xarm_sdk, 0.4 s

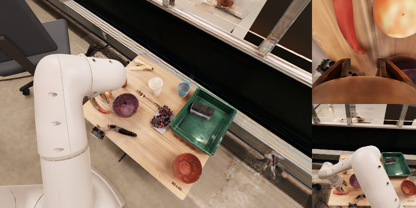R 442 233 67, -7 -37 -93, 98 -19 0, 70. Camera 331 -265 876, 35 29 -89, 64 -77 0
arm.set_servo_cartesian([442.4, 233.4, 66.5, 180.0, 21.9, 79.2])
arm.set_gripper_position(371)

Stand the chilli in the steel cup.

arm.set_servo_cartesian([435.0, 259.3, 73.4, 180.0, 21.9, 81.3])
arm.set_gripper_position(263)
